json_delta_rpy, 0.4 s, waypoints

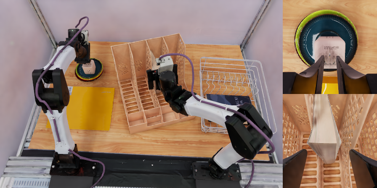R 381 -59 185, 93 24 -29, 25 -97 3, 77. L 524 316 111, 59 1 -81, 3 -100 1, 18. Camera -189 -7 953, 52 3 -85, 3 -100 -2

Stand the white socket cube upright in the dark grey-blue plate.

{"right": {"position": {"x": 13.7, "y": 10.4, "z": 11.1}, "rotation": {"roll": 1.5, "pitch": -1.6, "yaw": 1.9}, "grip": 0.89}, "left": {"position": {"x": 4.2, "y": 2.2, "z": -9.9}, "rotation": {"roll": 0.0, "pitch": -0.4, "yaw": 0.5}, "grip": 0.00}}
